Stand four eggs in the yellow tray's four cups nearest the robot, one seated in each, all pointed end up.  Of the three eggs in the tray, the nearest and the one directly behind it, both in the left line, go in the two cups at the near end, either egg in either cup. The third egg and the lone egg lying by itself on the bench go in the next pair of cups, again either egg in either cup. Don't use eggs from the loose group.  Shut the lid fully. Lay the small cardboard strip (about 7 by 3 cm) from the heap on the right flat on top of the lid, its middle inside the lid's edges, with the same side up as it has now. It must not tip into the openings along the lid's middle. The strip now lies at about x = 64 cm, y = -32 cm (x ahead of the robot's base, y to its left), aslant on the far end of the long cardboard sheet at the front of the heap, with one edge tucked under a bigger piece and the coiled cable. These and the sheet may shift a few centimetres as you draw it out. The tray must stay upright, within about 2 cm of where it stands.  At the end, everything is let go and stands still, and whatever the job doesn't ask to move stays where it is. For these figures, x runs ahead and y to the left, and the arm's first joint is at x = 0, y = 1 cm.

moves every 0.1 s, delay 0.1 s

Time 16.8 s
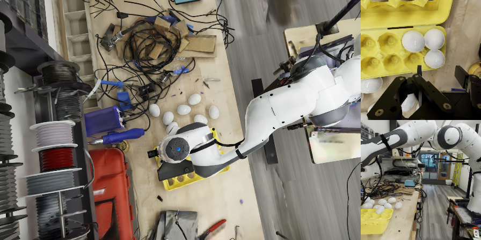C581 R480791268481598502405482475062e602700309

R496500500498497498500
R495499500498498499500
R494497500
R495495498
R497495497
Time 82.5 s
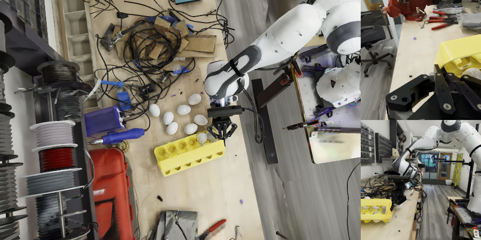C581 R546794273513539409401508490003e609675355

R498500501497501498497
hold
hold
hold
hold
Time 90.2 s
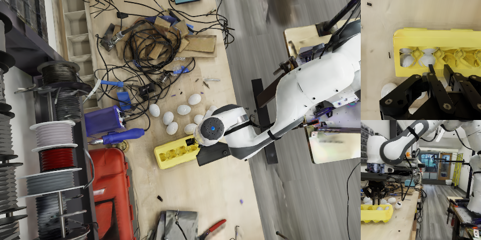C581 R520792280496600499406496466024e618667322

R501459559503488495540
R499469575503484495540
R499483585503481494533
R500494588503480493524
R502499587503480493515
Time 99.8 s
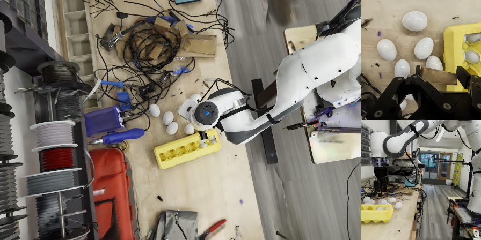C581 R519785293501600505522505403066e618665329

R493518446499488502490
R490524463500492502490
R489525474500495502490
R489516484500497502490
R490507491
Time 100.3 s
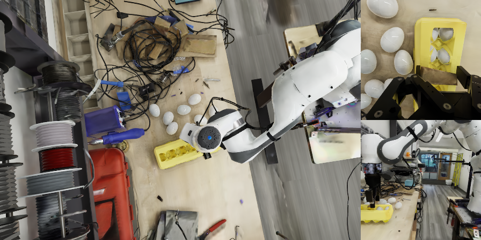C581 R520794277500600503534503406066e614671323

R491499494
R493495495
R494495496
R495497496
R495497497
R496498497
R496498497
R496498497
R496498497
R496498497
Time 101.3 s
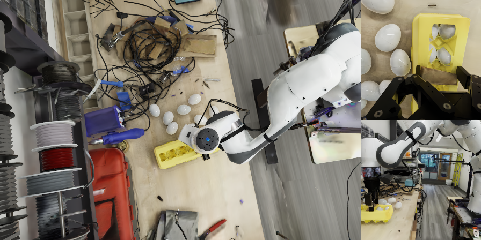C581 R519797276499600503535503406066e612673322

R497498497
R498498497
R499498497
R499498498
R500498498
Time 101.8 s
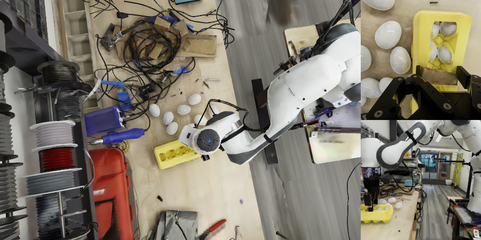C581 R519797276498600503536504407066e612673322

R499498499
R499498499
hold
hold
hold
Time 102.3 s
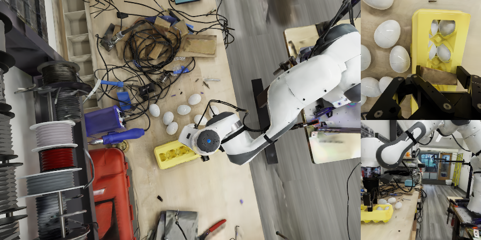C581 R518797275497600503535504406066e612673322

hold
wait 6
R501500501500500499514
R501500501500500499512
R500500500500500500512
R500500500500500500505
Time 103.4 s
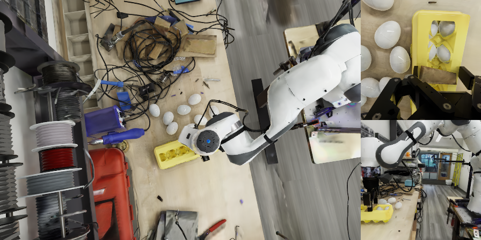C581 R518797275498600504535504406076e612673322

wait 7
R500492500
R500484500
R504467502
R508451504
R516440507
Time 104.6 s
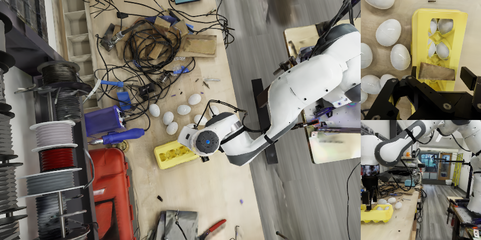C581 R518793275498600504535504406078e613672322

R522434509
R525444509
R527457509
R524475508
R520489506
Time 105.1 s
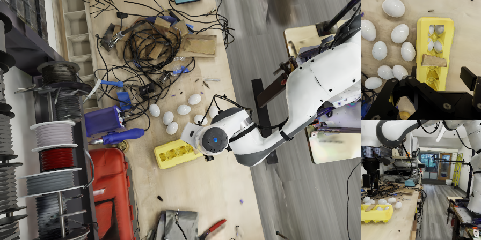C581 R520773276497600505534506406078e621664324

R516497505498499498500
R514499504498499498500
R512498503497499498500
R509496502
R506495502
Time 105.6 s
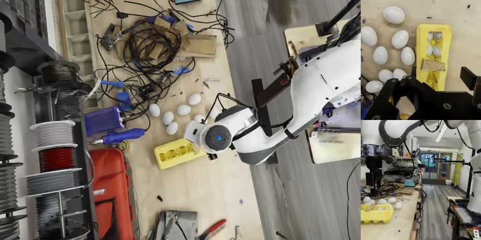C581 R523773277499600505534505406078e623662325

R503497501
hold
R499501498
R497502498
R497502499
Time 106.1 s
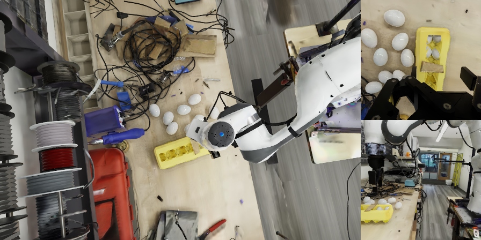C581 R525771278499600503535504406078e625660326

R497501499
R497501499
R498501499
R498502499
R498502499
R498501499
R498502499
R498501499
R498501499
R498501499
R498500499
R498500499
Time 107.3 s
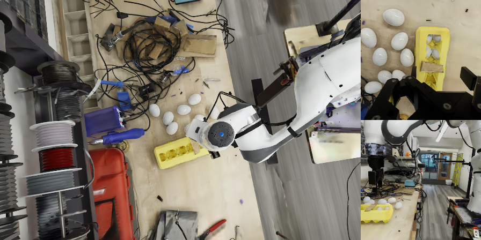C581 R525772277498600503535503406078e625660326

R498499500
hold
hold
hold
hold
hold
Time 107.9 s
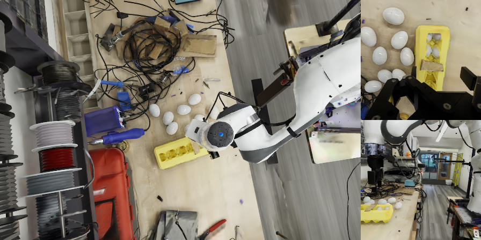C581 R524771277498600503535503406078e625660326

hold
hold
hold
hold
hold
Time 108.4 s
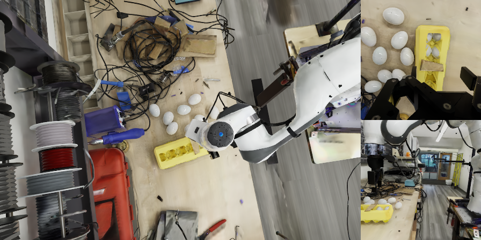C581 R524771277498600503535503406078e625660326

hold
hold
hold
hold
hold
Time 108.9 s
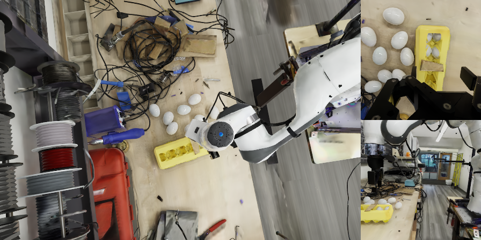C581 R524771277498600503535503406078e625660326

done
